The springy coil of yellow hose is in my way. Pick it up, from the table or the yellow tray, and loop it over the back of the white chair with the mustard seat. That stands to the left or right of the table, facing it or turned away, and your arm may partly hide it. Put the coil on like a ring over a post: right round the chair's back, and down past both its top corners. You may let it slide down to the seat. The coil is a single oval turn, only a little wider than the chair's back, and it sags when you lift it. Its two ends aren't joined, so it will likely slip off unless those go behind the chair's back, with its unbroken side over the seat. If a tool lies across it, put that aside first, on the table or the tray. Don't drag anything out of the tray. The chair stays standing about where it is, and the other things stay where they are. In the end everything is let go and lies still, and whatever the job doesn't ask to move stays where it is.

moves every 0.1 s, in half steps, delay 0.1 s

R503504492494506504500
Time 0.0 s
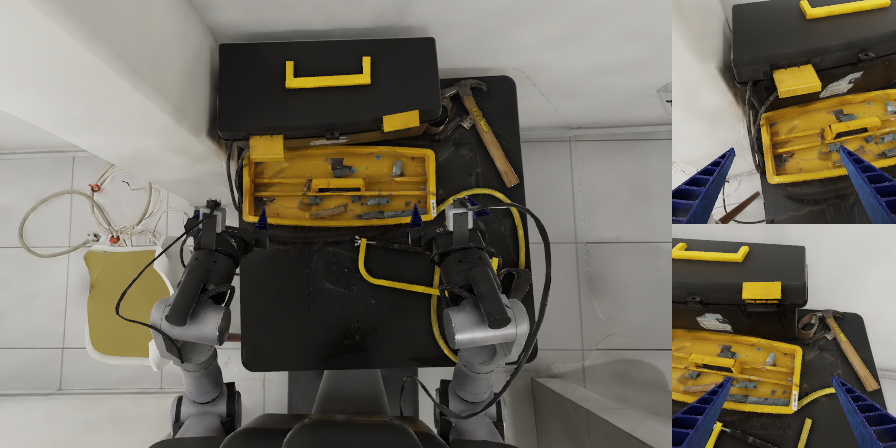C584 R547736284486556582599500516104e559734179 L442738284513557581599501484103e429735176

R507508483491512511500
R510508477487518515493e522498500
R516512471485522517493e532496504
R516514469483520515491
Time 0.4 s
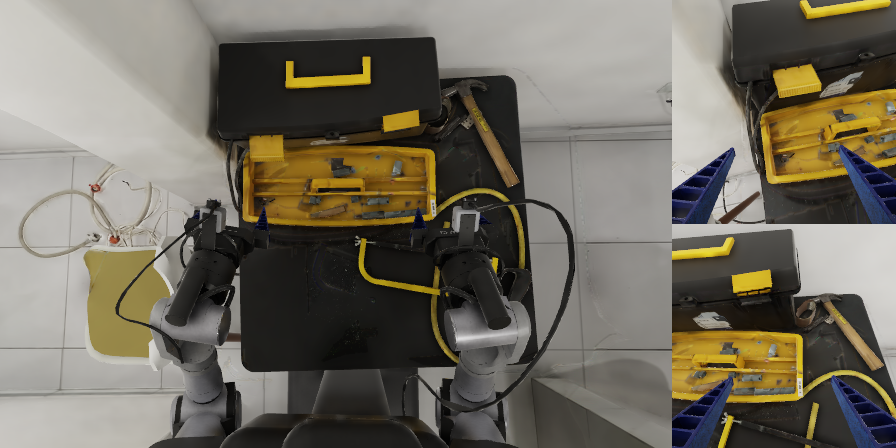C584 R550738279491562578599511503098e560734180 L442738284513557581599501484103e429735176

R512516467481522519494
R514514469481526519492e517496507
R516516467481526519494e528494504
R518520467483524515492
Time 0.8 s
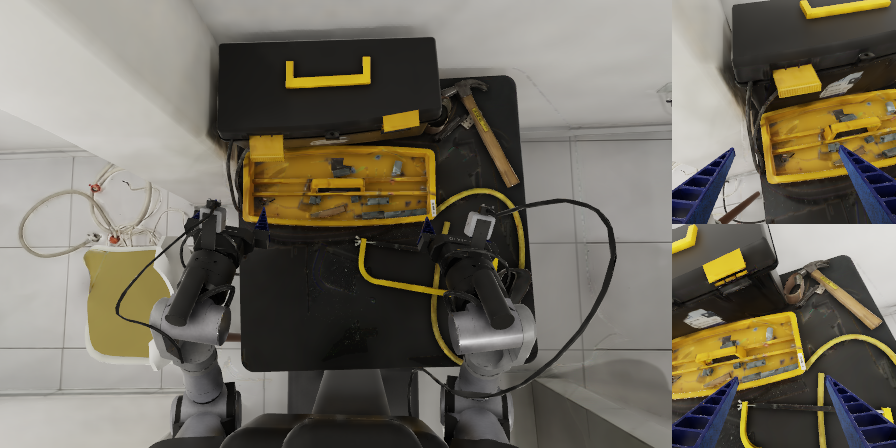C584 R552742273494571570596523485089e562733181 L442738284513557581599501484103e429735176

R518522467483526515494
R516524467481528515492e514496501
R516524469481530513495e580482500
R516526467481528511492
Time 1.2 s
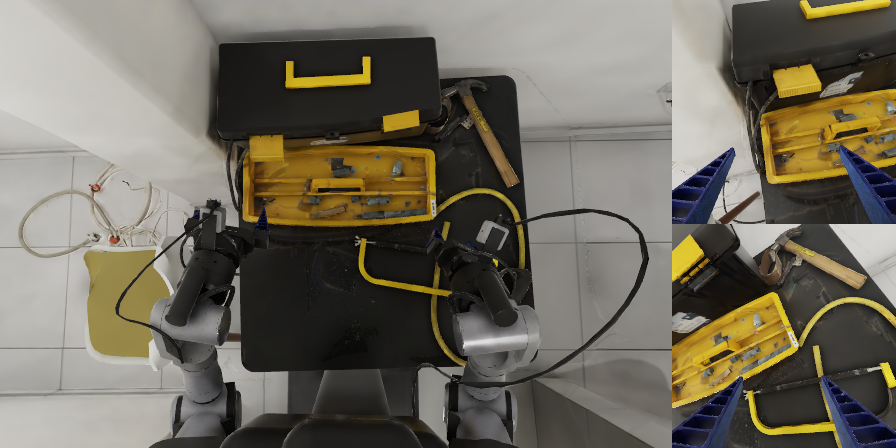C584 R556747265499580560586532459079e568732182 L442738284513557581599501484103e429735176

R517530465481526509494
R515532465483528509492
R517532465483528509495
R515534463481530509492e558468498
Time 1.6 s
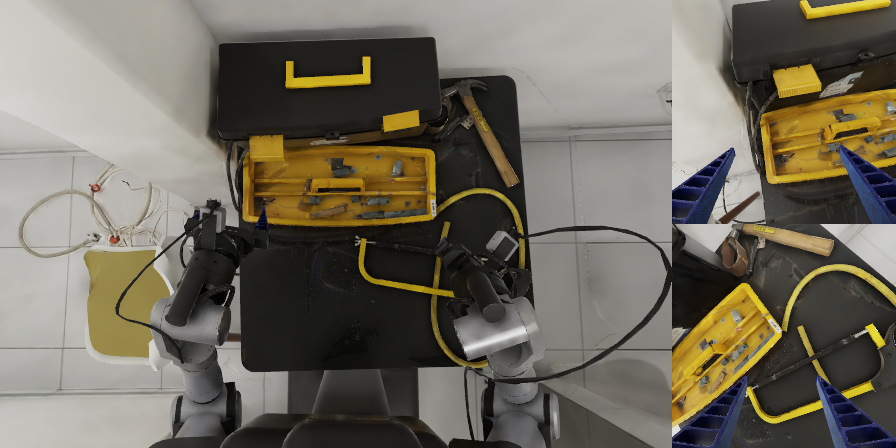C584 R559753258503587549572532439069e583726181 L442738284513557581599501484103e429735176

R517534465483532507495e552468500
R515534465484530505492
R515534465482530505494
R515534465482532505492e530478500
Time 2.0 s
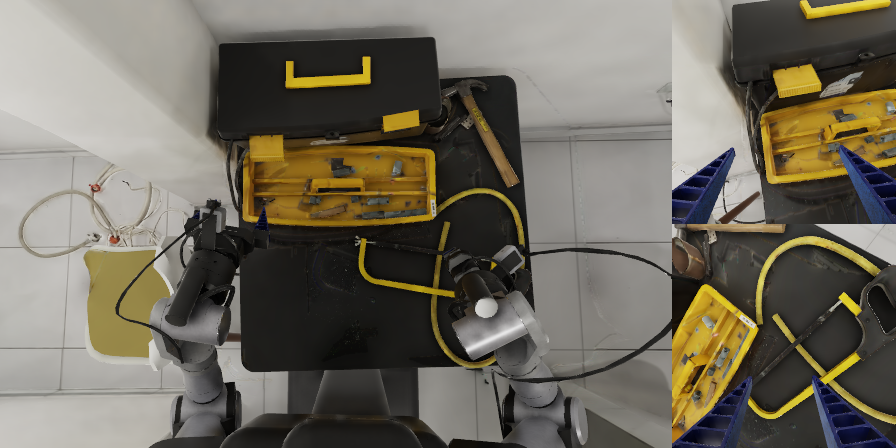C584 R562759251508593536553527420060e591722180 L442738284513557581599501484103e429735176

R518534467484532505495
R515536465486532505492
R515538463484534503494e515488491
R517540463484534501492e518488495
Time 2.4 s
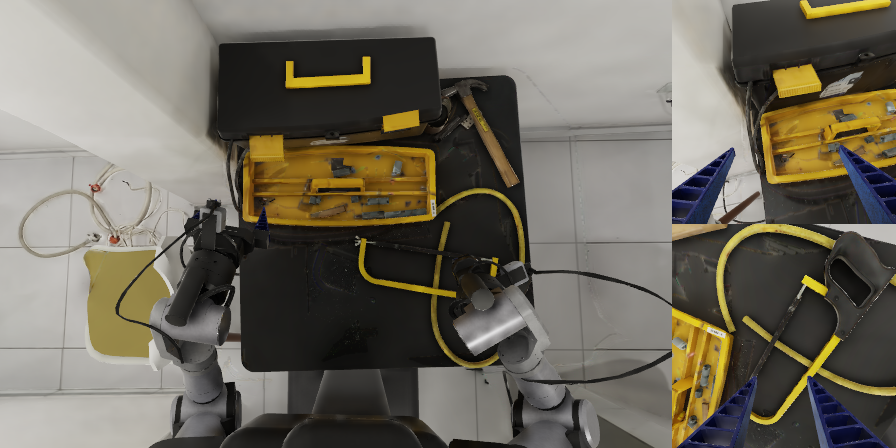C584 R565765245512596526533520408052e594720179 L442738284513557581599501484103e429735176

R517538465488534501495
R515542463488534501492
R515544463486534501494e507496489
R514552467488530499494e511492491
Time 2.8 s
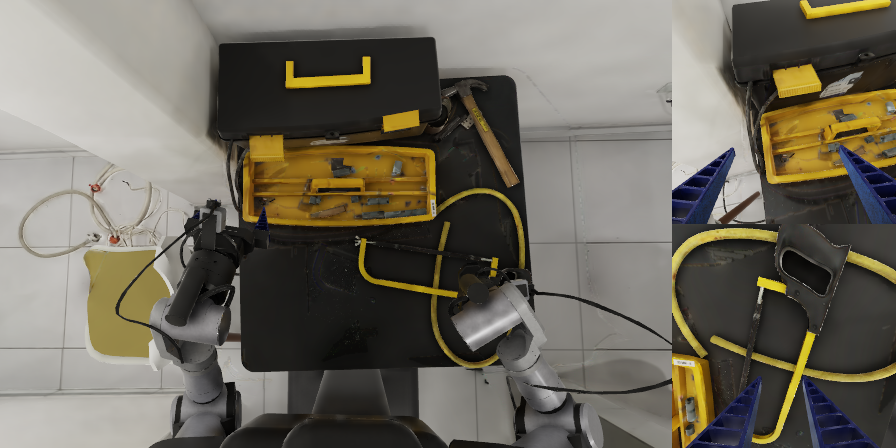C584 R568774237516598511505511401041e595719177 L442738284513557581599501484103e429735176

R516558473490526499500
R506538479494514500500
R505534488496510500500
R503540492498510500500e516486505
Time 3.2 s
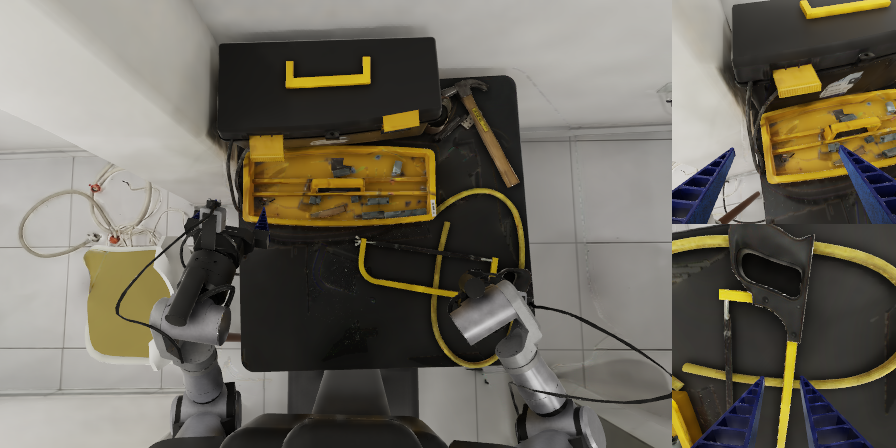C584 R570782234517598506493507400038e595719175 L442738284513557581599501484103e429735176

R503542488496510498500e521482506
R507532489496506496500
R502518496
R502514496
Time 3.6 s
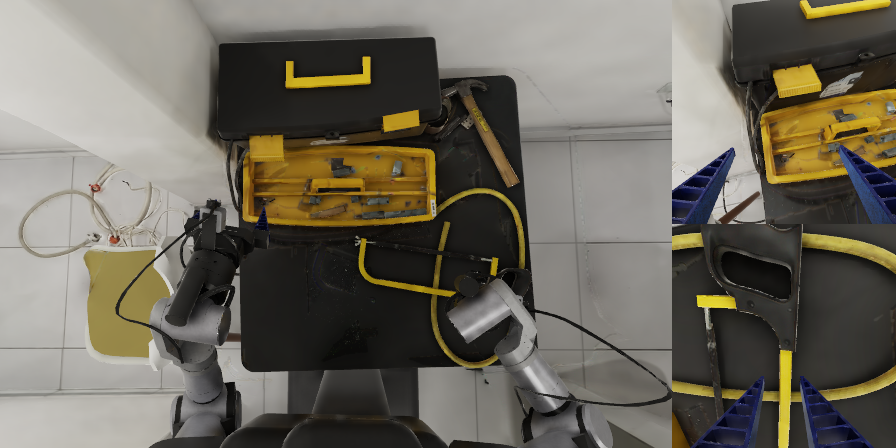C584 R571789232518598502487505401038e598717176 L442738284513557581599501484103e429735176

R502516496500502500500e513488507
R502518494498504500500e515484509
R504514498
R500514498
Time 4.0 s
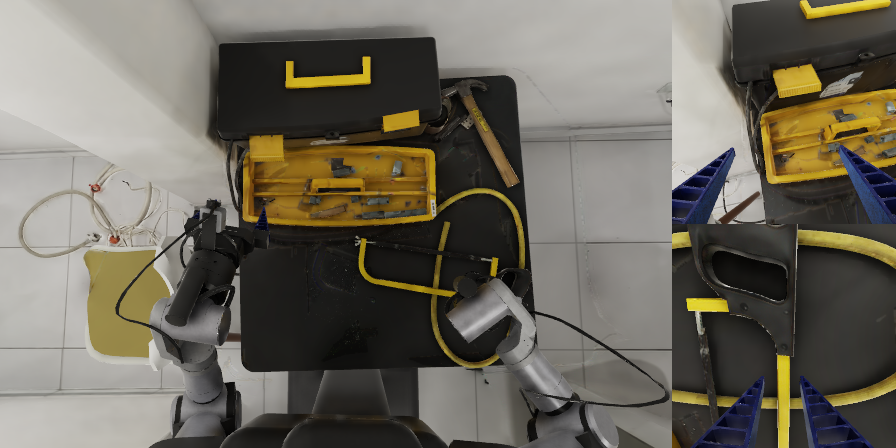C584 R571792232518598502486505401038e599716176 L442738284513557581599501484103e429735176

R502512498500502500500
R502514496
R500510496498504500500e509490509
R500506496e509490511
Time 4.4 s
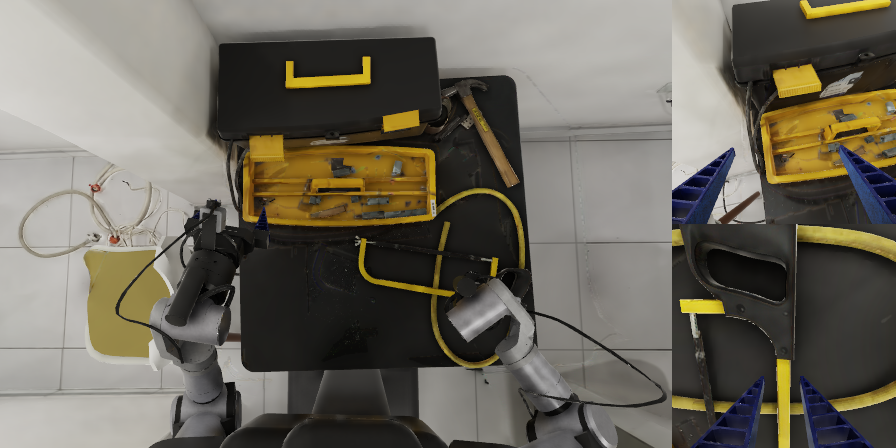C584 R571795231518598501484504401038e599716176 L442738284513557581599501484103e429735176

hold
hold
hold
R500512500
R498522502498498500500
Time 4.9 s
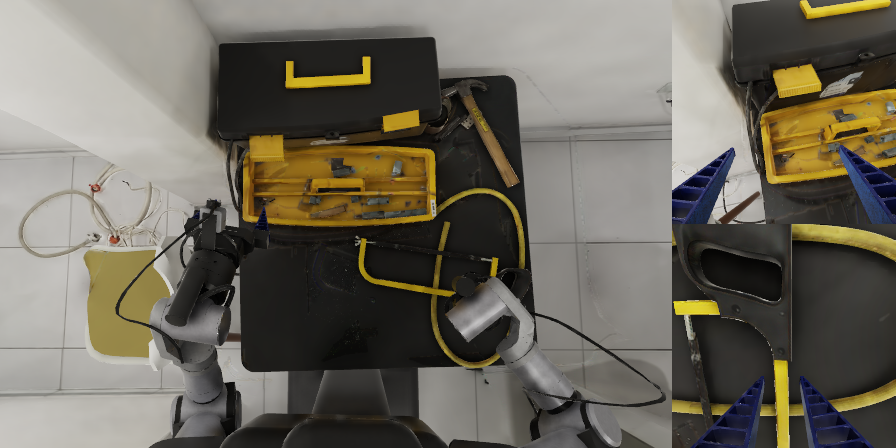C584 R572795231518598501483504401038e600715178 L442738284513557581599501484103e429735176

R498524500496498502500
R500512502
R500510500
R498512502
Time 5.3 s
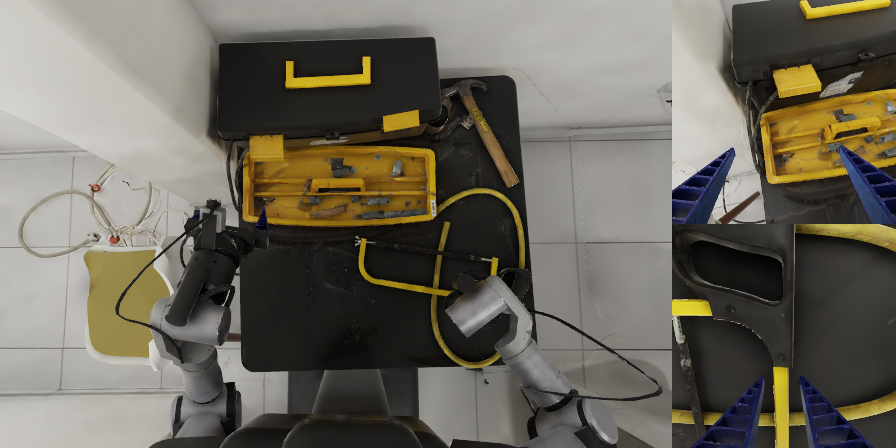C584 R572799231518598499484502401038e599716178 L442738284513557581599501484103e429735176

R498514500498500500500e501498512
R498512502e501496514
R502510502498500500500
R502510500
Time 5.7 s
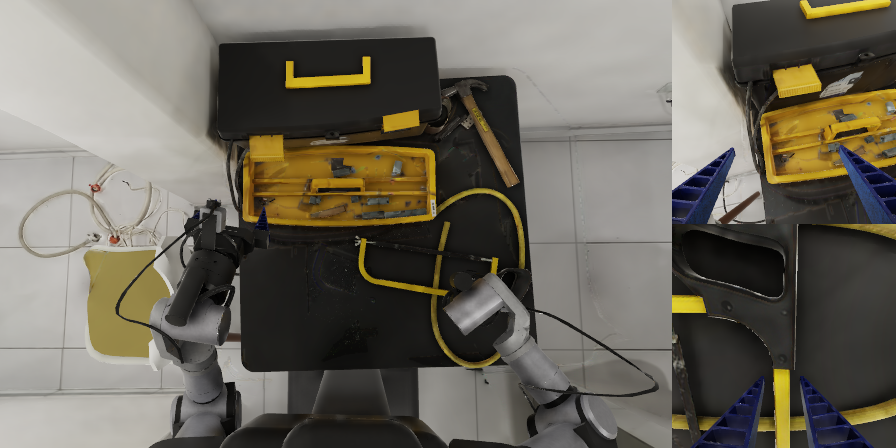C584 R571801232517598499484501401038e599716180 L442738284513557581599501484103e429735176

R500506500498500500462
R498502500498500500462
R498500500500500500477
R500500500500500500486
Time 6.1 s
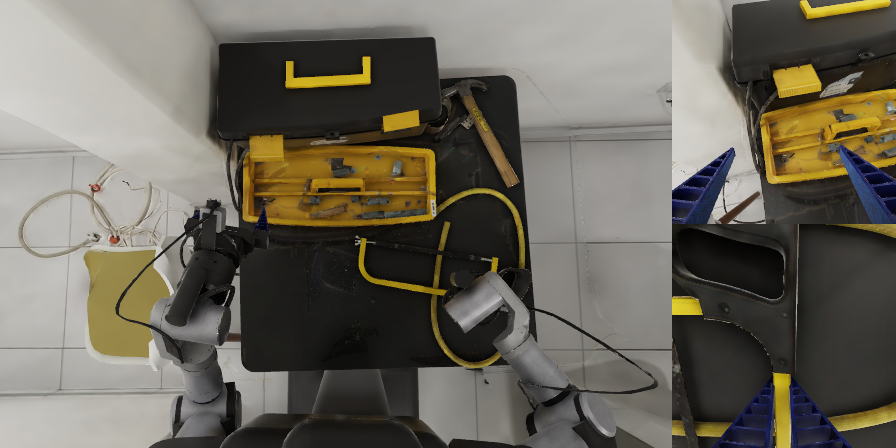C584 R572802232517598498484500401015e598716180 L442738284513557581599501484103e429735176

R500500500500500500485
R500500500500500500485
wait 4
R494482500
R488462501500500502490
R467450509500496504490
R451448512502494504490
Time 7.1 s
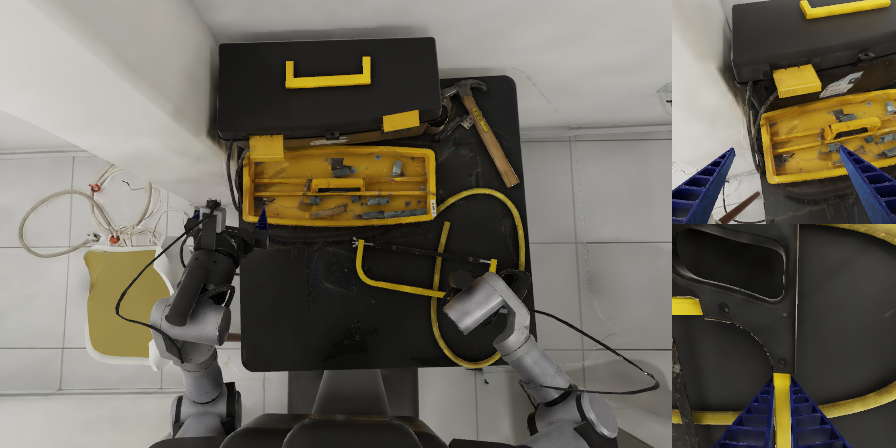C584 R569798231516599496485499401016e598716181 L442738284513557581599501484103e429735176

R431466513502492504490
R427482510500492504490
R427486510500492502490e477506544
R430490509502492500490e476502548
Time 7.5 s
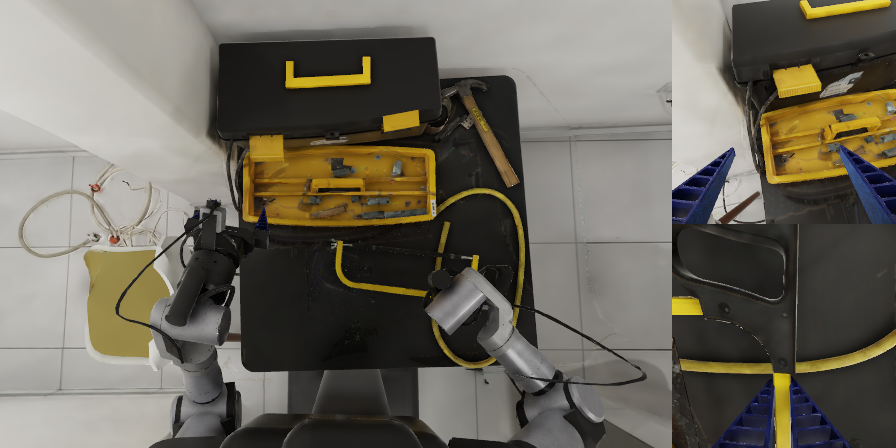C584 R556792232514599497489498401016e594718187 L442738284513557581599501484103e429735176

R429496511502490500490
R426498508500492500490
R452498508
R452498508502494500490e481494538
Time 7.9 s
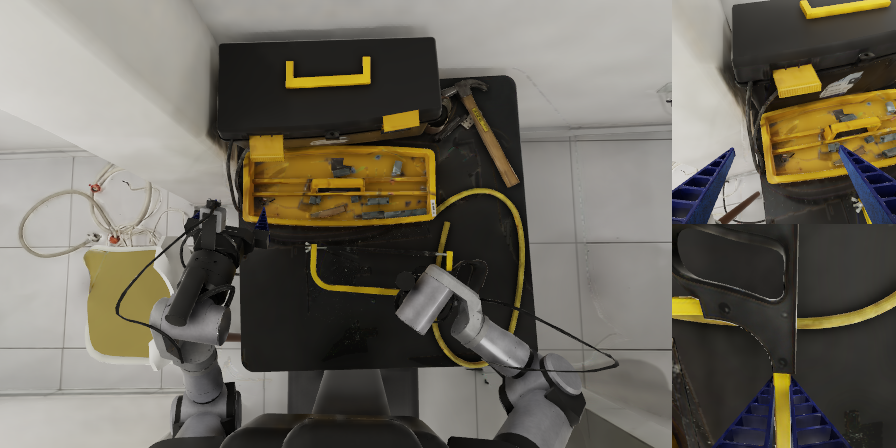C584 R540791234514599498495499400016e586720196 L442738284513557581599501484103e429735176

R442500506502494500490e472494548
R427498510500490500490
R450498506
R450498508502496500490
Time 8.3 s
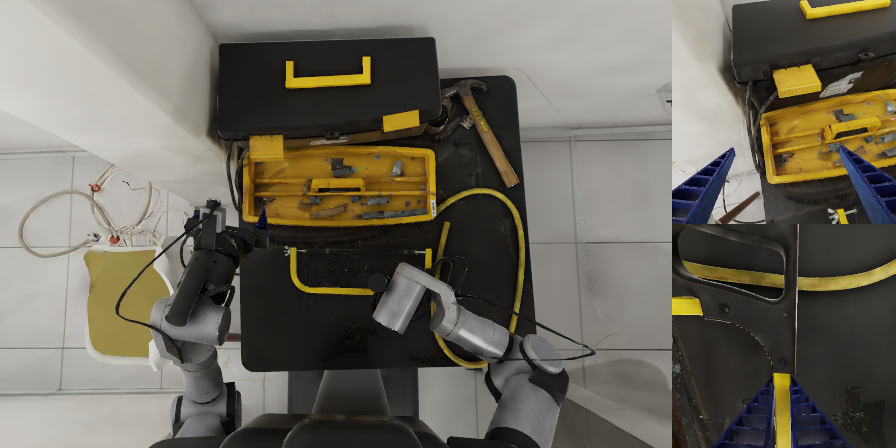C584 R528791234513599498499499400016e578720204 L442738284513557581599501484103e429735176

R444502508502494500490e461492541
R424500508500492502490e452488550
R457500509502494498490
R458510505502496498490
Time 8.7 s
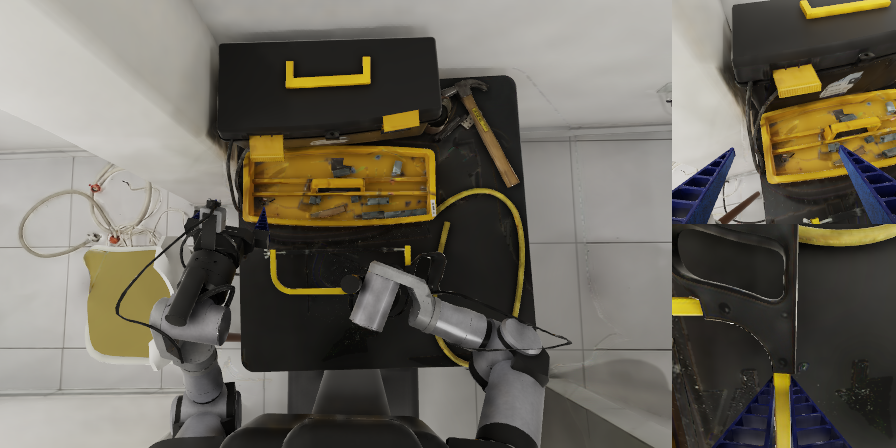C584 R516792235513599499504499400016e570720210 L442738284513557581599501484103e429735176

R458522507500496498490
R452520506e464490527
R480510505e488482527
R492514507
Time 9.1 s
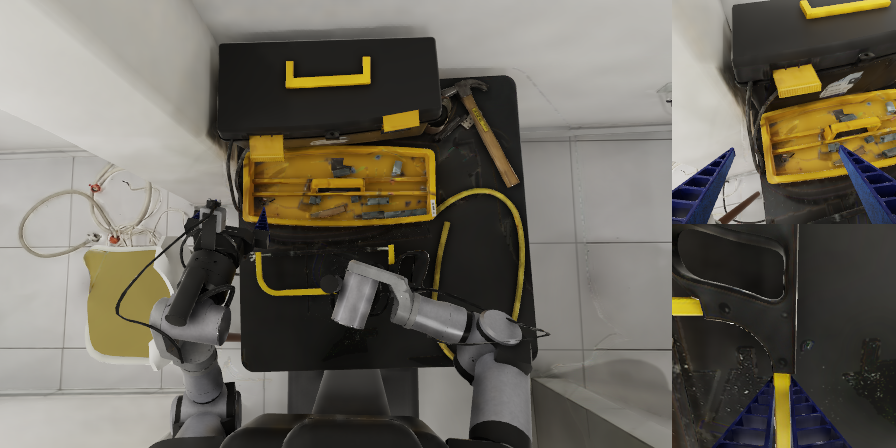C584 R509795236514599499505498400016e564720213 L442738284513557581599501484103e429735176

R492522505502498500490
R490524503
R492520501
R496514500e495490512
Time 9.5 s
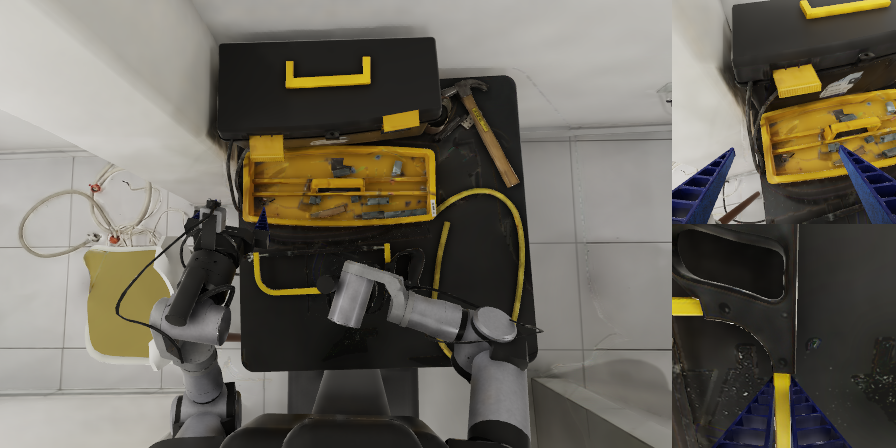C584 R507800236514599500506499400016e562719214 L442738284513557581599501484103e429735176

R498512500e499488516
R502510506
R504512504
R502512502
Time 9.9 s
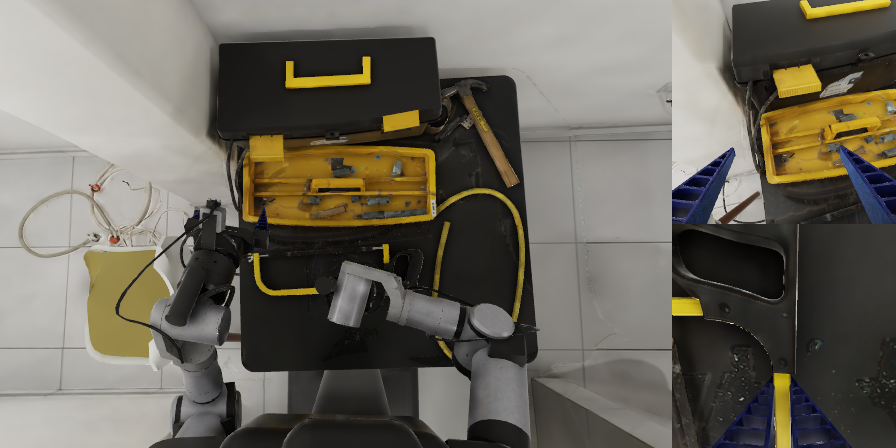C584 R507802236514599500506499400016e562718215 L442738284513557581599501484103e429735176

R500510502
R498506500
hold
hold
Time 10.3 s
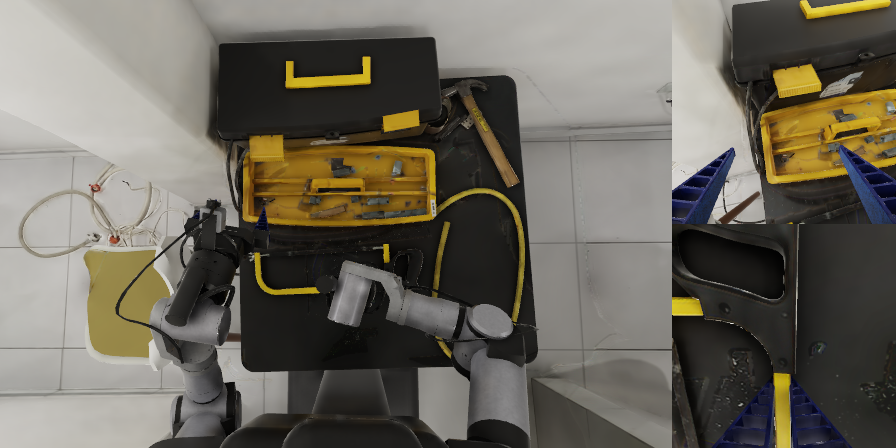C584 R507804236514599500506499400016e561719215 L442738284513557581599501484103e429735176

hold
hold
R500500502500500500523
R500500502500500500523
R500498500500500500518
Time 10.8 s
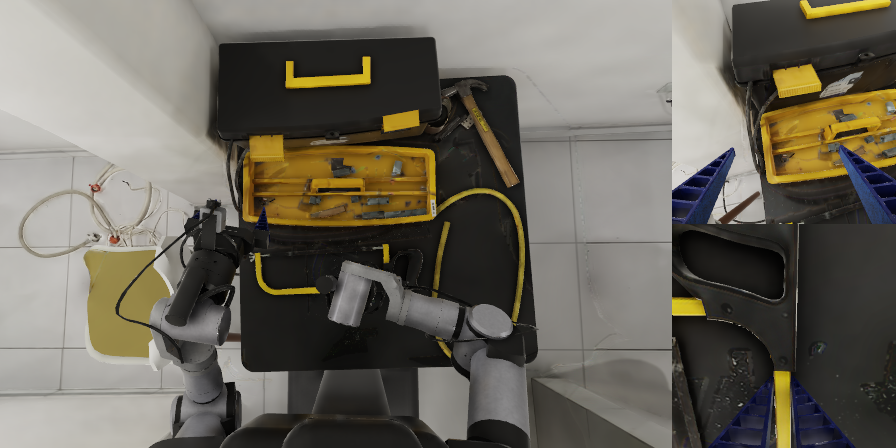C584 R507804236514599500506499400034e561719215 L442738284513557581599501484103e429735176

hold
hold
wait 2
R510474499502506500500
R522450498504512502500
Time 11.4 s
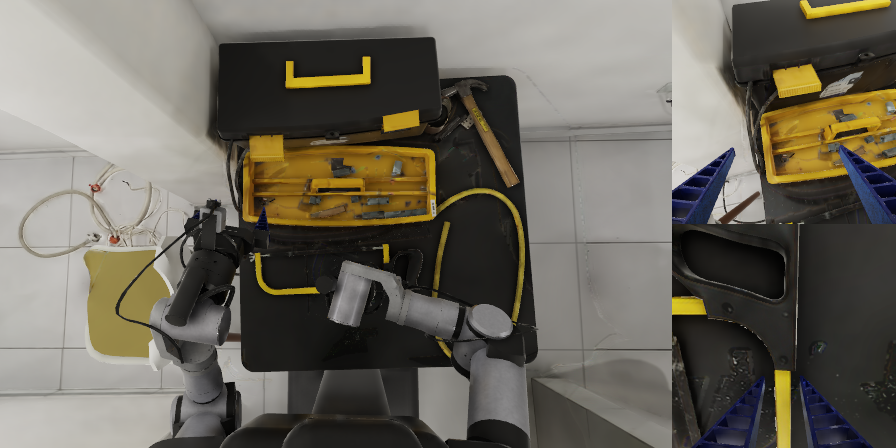C584 R507802236514599500505500400037e562718215 L442738284513557581599501484103e429735176

R536448499506520504500
R546456495506526504500
R558470494506530504500
R564480493508534505500e574484476
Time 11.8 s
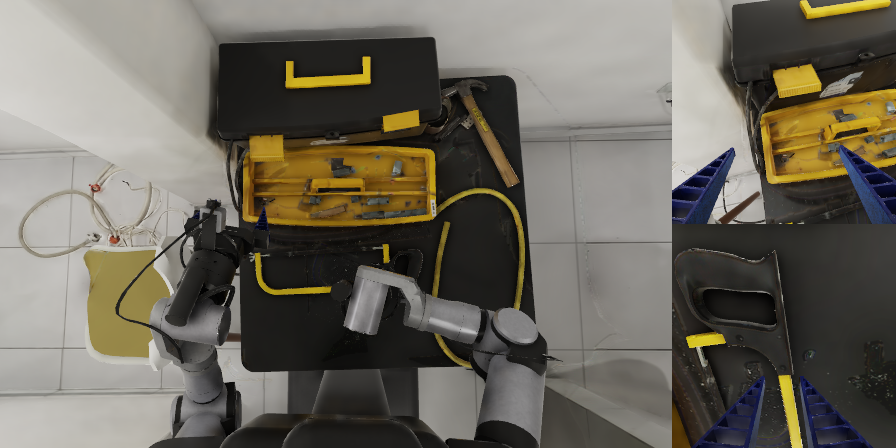C584 R516793236513599503489504401037e572717213 L442738284513557581599501484103e429735176

R572486493508536505500e578480470
R570488491508532505500
R540494493504518504500
R540494493504520504500
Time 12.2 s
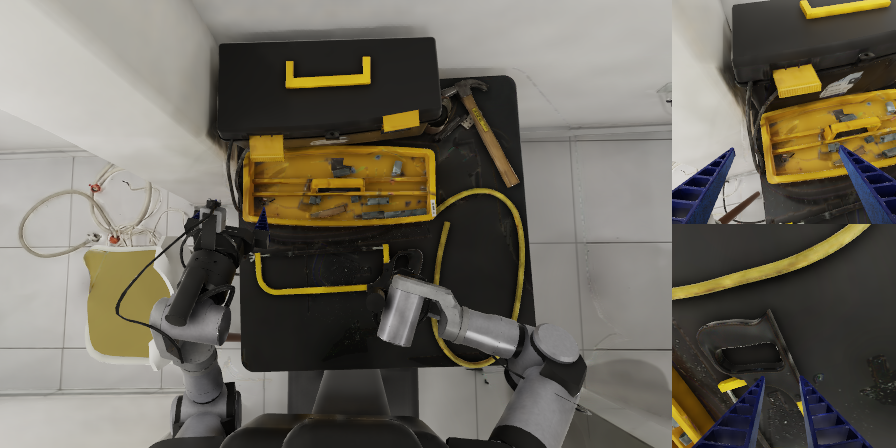C584 R530790235511599506464509407037e588713206 L442738284513557581599501484103e429735176

R556490496506532504500
R546494495504520502500
R540494495506520504500
R558490494508530505500
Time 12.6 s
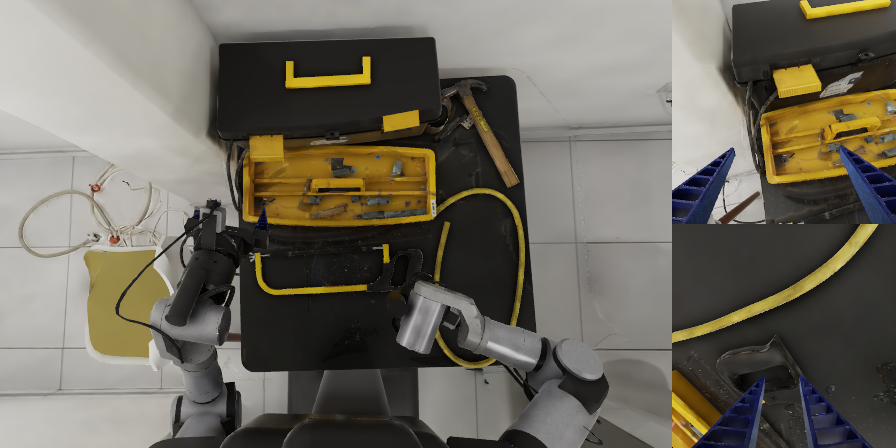C584 R539788235509599509448512416037e596710200 L442738284513557581599501484103e429735176

R544494493504520502500e536478475
R540494495504520502500
R556490496506530506500
R546494495504520502500
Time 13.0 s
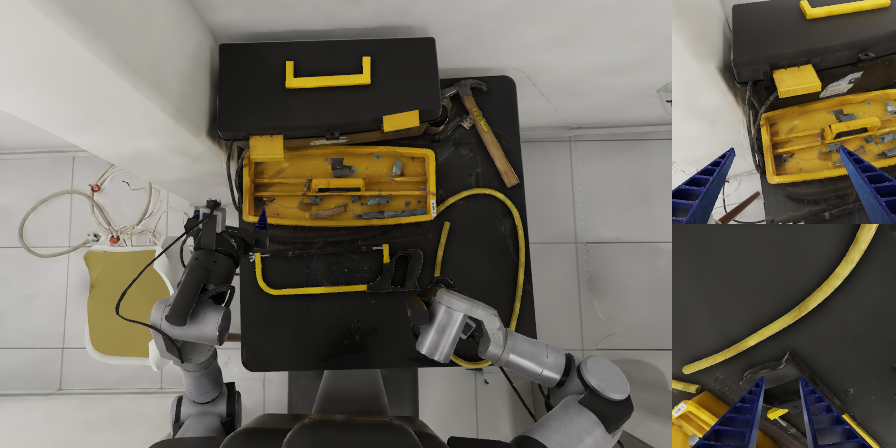C584 R550786234509599512432514428037e603706193 L442738284513557581599501484103e429735176

R542498493504520504500
R558498494506530506500
R550498494504522502500e521484458
R542500495504520504500e519486456
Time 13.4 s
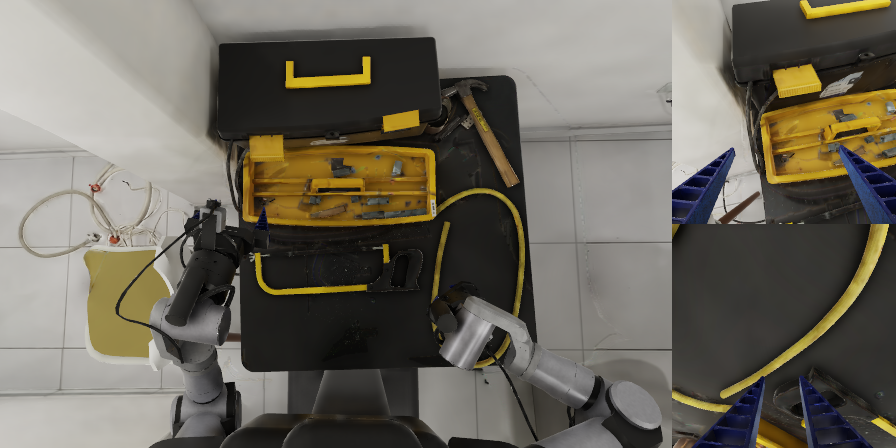C584 R560786234509599514421515440037e610700185 L442738284513557581599501484103e429735176

R556502494507530508500
R548504492502522504500
R546504493502520504500
R560506496507530508500
